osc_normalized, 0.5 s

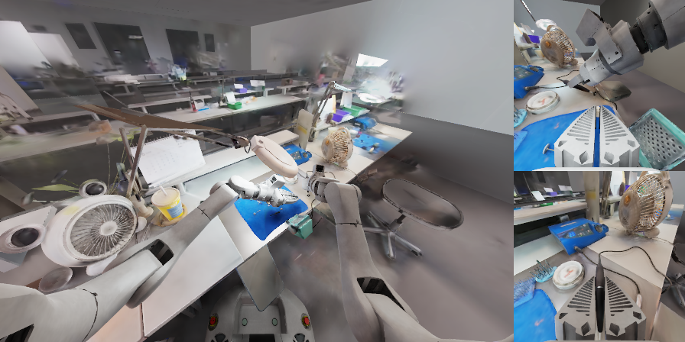R 664 -275 43, 77 -15 -62, -22 -98 -3, 20. L 531 -175 54, 26 -84 -48, -96 -29 0, 8. Base. Camera 55 25 611, 78 -1 -63, 0 -100 1

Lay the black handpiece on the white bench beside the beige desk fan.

[-0.073, -0.011, 0.098, 0.526, -0.124, -0.012, 0.80, 0.026, -0.102, 0.018, -0.029, 0.008, -0.004, 0.98, 0.000, 0.000, 0.000]
